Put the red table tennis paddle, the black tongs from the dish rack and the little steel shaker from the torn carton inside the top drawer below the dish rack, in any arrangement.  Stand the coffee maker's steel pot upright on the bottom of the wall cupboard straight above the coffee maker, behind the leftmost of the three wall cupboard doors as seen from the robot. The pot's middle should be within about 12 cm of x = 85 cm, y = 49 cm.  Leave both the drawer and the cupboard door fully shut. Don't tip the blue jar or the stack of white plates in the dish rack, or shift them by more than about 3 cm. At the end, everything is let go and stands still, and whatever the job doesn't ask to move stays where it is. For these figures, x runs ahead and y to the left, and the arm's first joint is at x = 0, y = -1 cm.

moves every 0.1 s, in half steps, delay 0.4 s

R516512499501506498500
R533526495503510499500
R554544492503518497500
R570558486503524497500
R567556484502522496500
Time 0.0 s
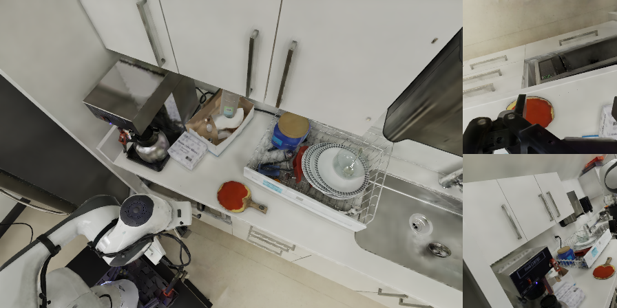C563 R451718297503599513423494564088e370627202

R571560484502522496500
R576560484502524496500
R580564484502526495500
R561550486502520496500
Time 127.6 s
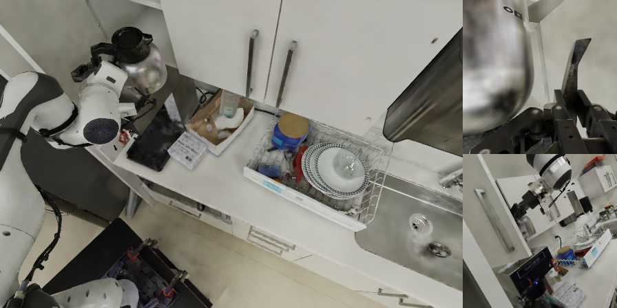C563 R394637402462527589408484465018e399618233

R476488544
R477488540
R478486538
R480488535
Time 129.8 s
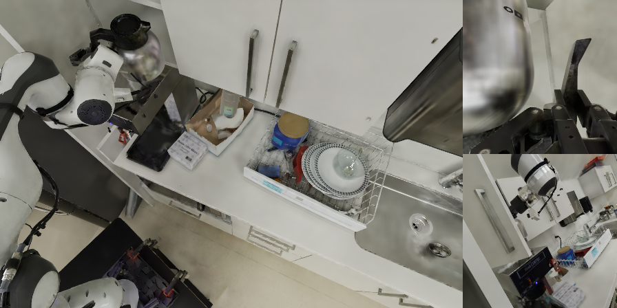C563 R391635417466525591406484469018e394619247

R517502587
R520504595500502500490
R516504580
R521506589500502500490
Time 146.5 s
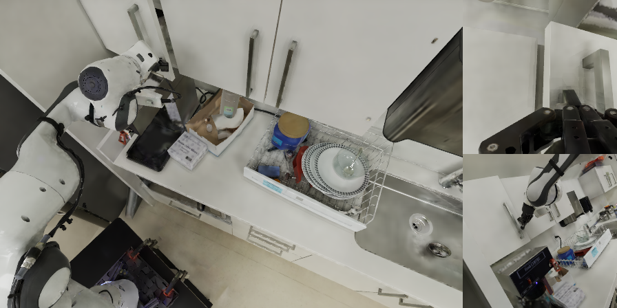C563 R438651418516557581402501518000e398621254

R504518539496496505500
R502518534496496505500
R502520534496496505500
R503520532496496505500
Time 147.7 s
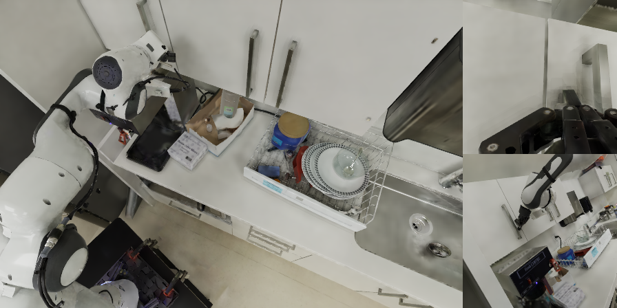C563 R441650426514556582401501516000e402624263

R496522518496498505500
R496520518
R496520518
R494516504
R492514488
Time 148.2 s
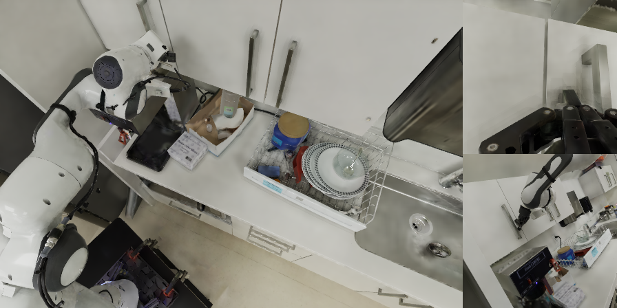C563 R441651426513556582401501516000e402624263

R489506462
R484500433
R480496409
R478496395
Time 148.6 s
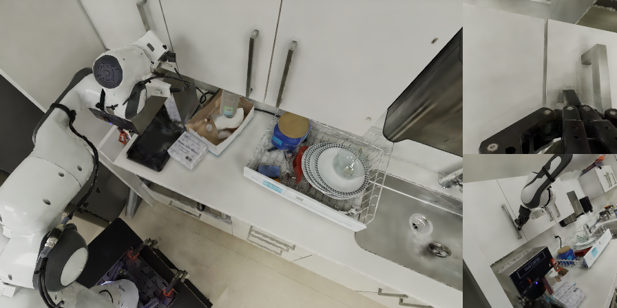C563 R441651426513556582401500516000e402624262

R479500396
R483510417
R484516429496500500540
R486520439495498502540
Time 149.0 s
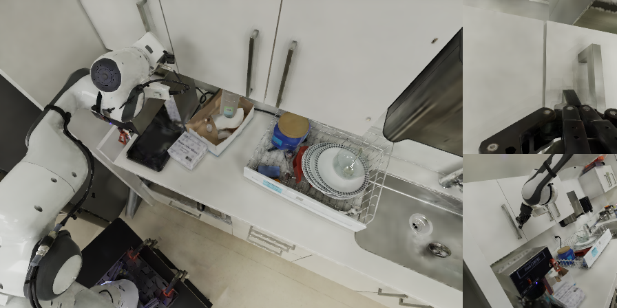C563 R441648422512556582401500515000e400622258

R488520444495498502540
R488516449495500502540
R489514453496500500540
R487514457495498502540
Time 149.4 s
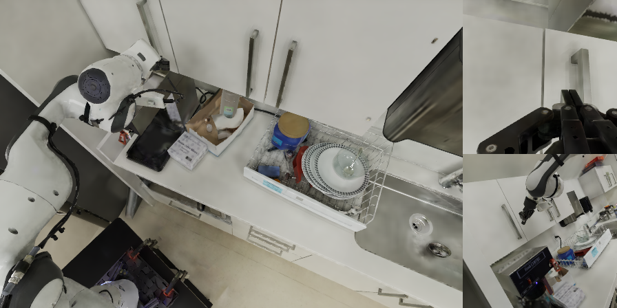C563 R439645413513556582401500515003e397620250

R488516459495498502540
R488516459495498502540
R489516462495498502533
R488518468497498503525
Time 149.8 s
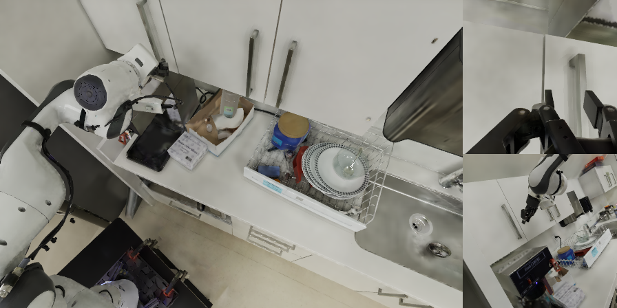C563 R438645407513556582401500515042e395619245

R487518474497498503516
R488520479497498503508
R489518482
R490518484
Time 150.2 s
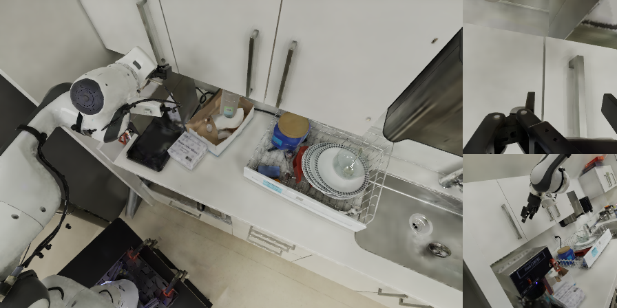C563 R438645405513556582401501515072e394618242

R491514485
R494508489
R496504494
hold
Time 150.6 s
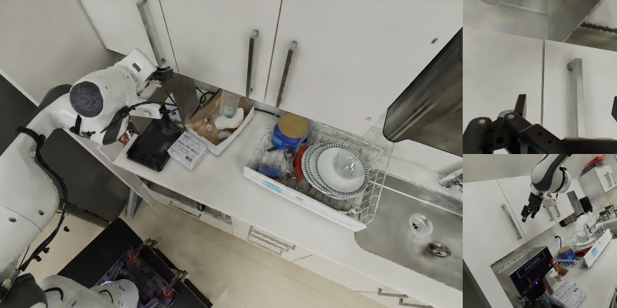C563 R438645403513556582401500515088e393618241

hold
hold
hold
hold
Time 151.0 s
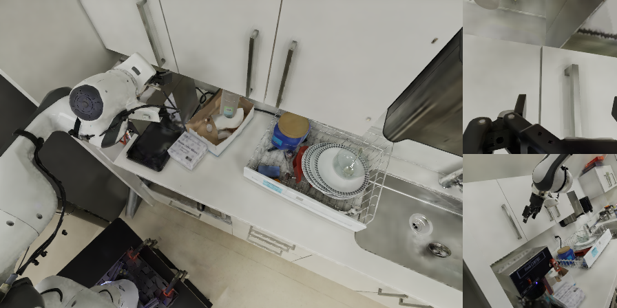C563 R437647401512557581401500515088e393618239

hold
hold
hold
hold
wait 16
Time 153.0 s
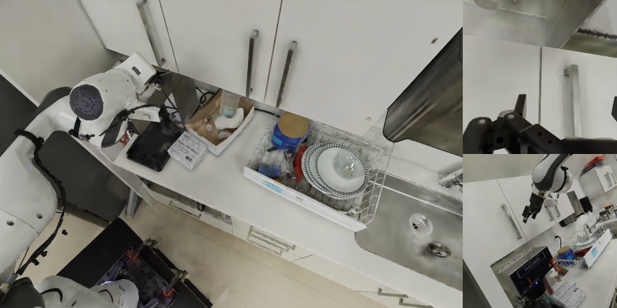C563 R437647401512557581401500514088e393618239

hold
hold
hold
hold
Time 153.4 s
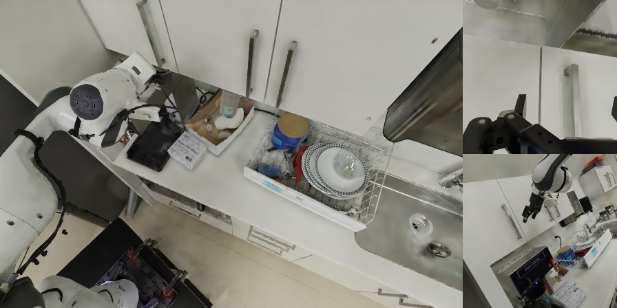C563 R437647402512557581401500514088e393618240

done
